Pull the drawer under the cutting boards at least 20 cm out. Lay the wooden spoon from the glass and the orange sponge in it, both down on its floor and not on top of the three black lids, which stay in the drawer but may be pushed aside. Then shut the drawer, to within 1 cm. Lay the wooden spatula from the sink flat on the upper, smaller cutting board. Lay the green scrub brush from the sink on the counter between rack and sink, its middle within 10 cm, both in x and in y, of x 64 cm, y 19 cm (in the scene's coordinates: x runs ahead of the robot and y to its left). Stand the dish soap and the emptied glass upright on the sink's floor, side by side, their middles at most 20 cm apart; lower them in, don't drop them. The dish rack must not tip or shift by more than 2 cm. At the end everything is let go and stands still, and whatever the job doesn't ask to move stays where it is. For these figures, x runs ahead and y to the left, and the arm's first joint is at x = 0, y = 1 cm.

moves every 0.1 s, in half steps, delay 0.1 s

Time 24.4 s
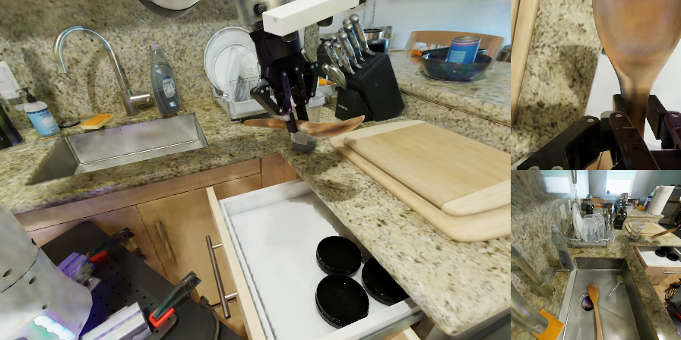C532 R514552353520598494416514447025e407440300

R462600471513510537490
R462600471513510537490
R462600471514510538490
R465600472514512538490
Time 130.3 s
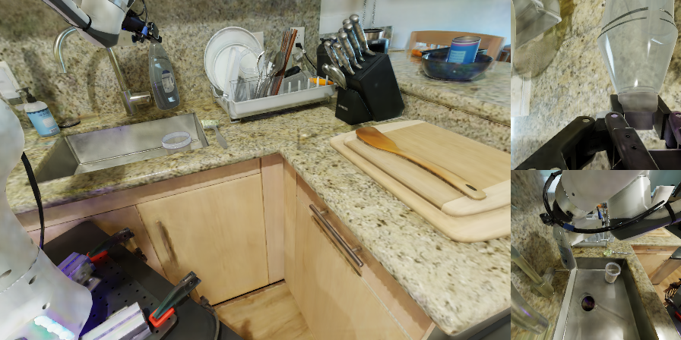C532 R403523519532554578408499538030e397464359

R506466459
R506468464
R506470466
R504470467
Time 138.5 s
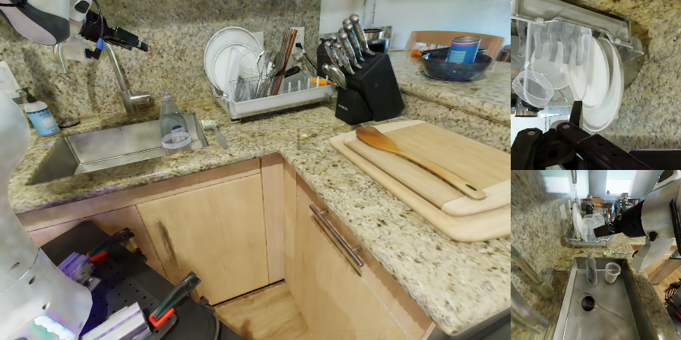C532 R408524466553552567421500562089e401442320

hold
hold
hold
hold
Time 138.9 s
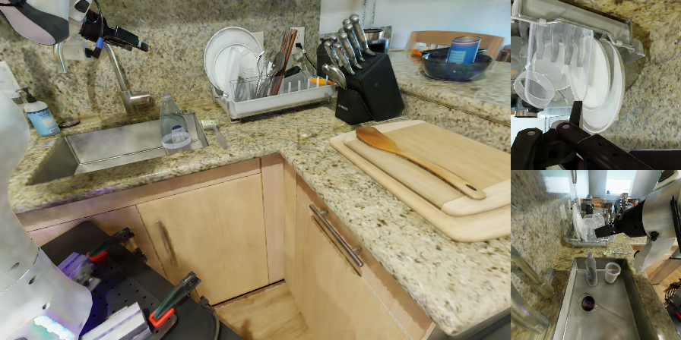C532 R408524466553553567421501561089e401442319

hold
hold
hold
hold
hold
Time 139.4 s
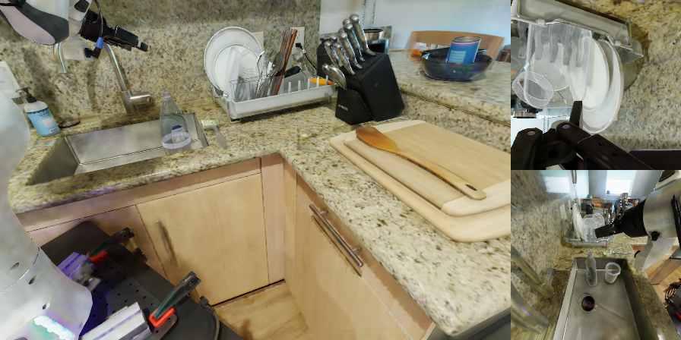C532 R408524466552553567421500561089e401442319

hold
hold
hold
hold
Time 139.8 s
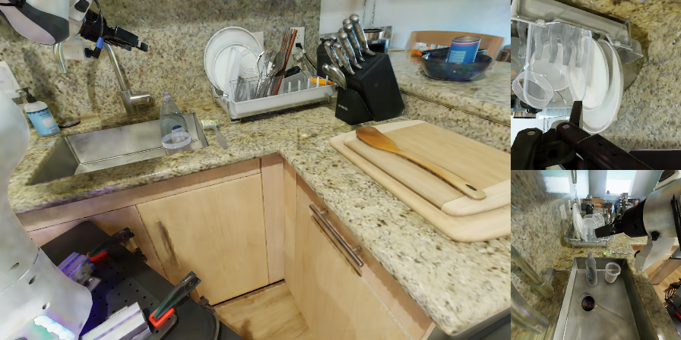C532 R408524466552553567421500561089e401442319

hold
hold
hold
hold
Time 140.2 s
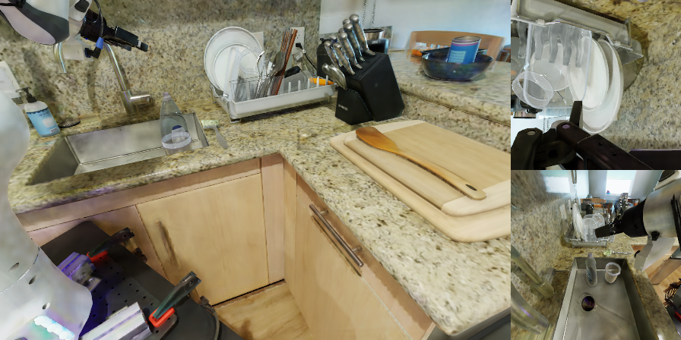C532 R408524466552553567421500561089e401442319

hold
hold
hold
hold
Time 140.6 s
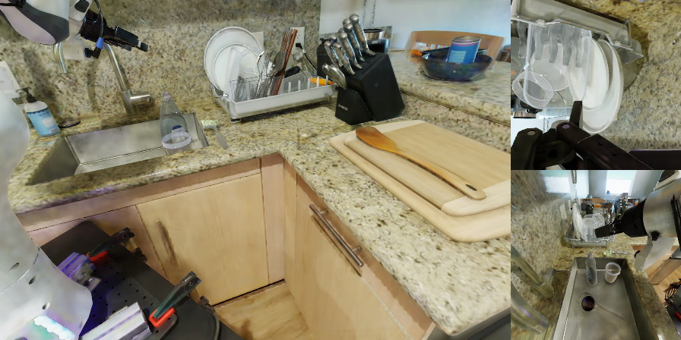C532 R408524466552553567421500561089e401442319

done
